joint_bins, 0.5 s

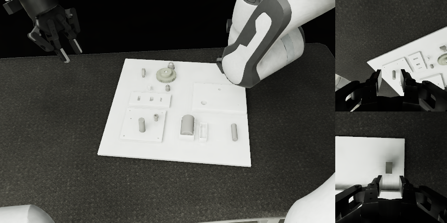R joints -2 27 1 -128 -29 172 -9, 605 -241 44, 30 -7 -95, -17 -99 1, 30. L joints 14 21 -12 -104 -17 106 -87, 561 207 198, -28 -35 -89, 78 -62 0, 33. Camera -124 14 706, 67 -4 -74, -8 -100 -1

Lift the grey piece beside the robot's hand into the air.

128 129 128 129 125 128 131 92 128 128 128 128 128 128 128 100
